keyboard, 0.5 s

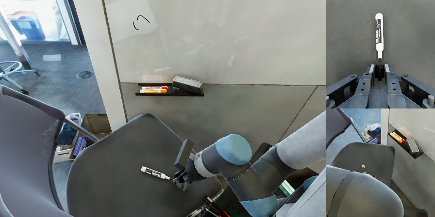R 55 636 316, -43 88 18, 38 0 92, 17. Camera 648, 0 68 73, 100 0 0

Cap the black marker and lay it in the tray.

> a3 f14 w1 k1 q1 l2 x16
